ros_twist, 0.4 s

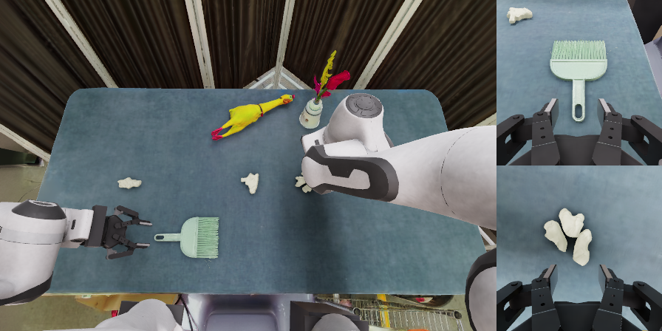R 472 -206 75, 0 -1 -100, 96 28 0, 48. L 235 291 71, 6 -72 -70, -100 -9 0, 46. Camera 154 4 835, 38 2 -93, 7 -100 1

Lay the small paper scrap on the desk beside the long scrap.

right_twist: {linear: {x: 0.000, y: 0.000, z: -0.001}, angular: {x: 0.00, y: 0.00, z: 0.00}}
right_gripper: {position: 0.048}
left_twist: {linear: {x: 0.000, y: 0.000, z: 0.000}, angular: {x: 0.00, y: 0.00, z: 0.00}}
left_gripper: {position: 0.046}
